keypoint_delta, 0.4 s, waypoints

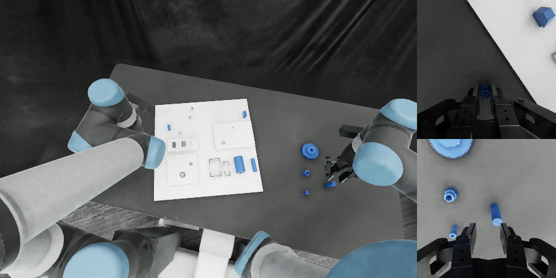R 411 665 138, -1 96 -26, 98 -4 -20, 31. L -257 725 302, 0 100 0, 87 0 -50, 12. Camera 758, 0 93 37, 100 0 0

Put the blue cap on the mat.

R500500500496500501504500499 L500507499489499505510499493
